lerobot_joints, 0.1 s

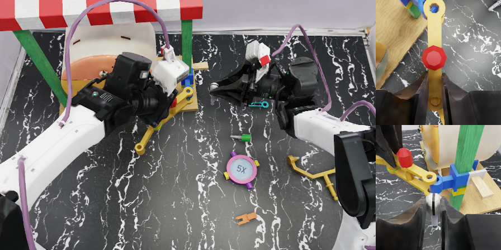R joints 12 117 66 53 -68 4, 436 -48 175, 16 99 0, 99 -16 -1, 19. L joints -27 98 78 -29 13 13, 378 78 155, 50 -49 -72, -70 -71 0, 16. Camera -7 10 853, 44 1 -90, 3 -100 0
{"right_j1.pos": 12.3, "right_j2.pos": 116.7, "right_j3.pos": 65.9, "right_j4.pos": 52.9, "right_j5.pos": -68.0, "right_j6.pos": 3.8, "right_grip.pos": 21, "left_j1.pos": -26.9, "left_j2.pos": 97.5, "left_j3.pos": 78.4, "left_j4.pos": -28.8, "left_j5.pos": 12.7, "left_j6.pos": 13.1, "left_grip.pos": 18}

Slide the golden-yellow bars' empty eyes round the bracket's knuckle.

{"right_j1.pos": 12.3, "right_j2.pos": 116.7, "right_j3.pos": 65.9, "right_j4.pos": 52.9, "right_j5.pos": -68.0, "right_j6.pos": 3.8, "right_grip.pos": 0, "left_j1.pos": -26.6, "left_j2.pos": 98.8, "left_j3.pos": 79.1, "left_j4.pos": -27.0, "left_j5.pos": 12.8, "left_j6.pos": 12.8, "left_grip.pos": 0}
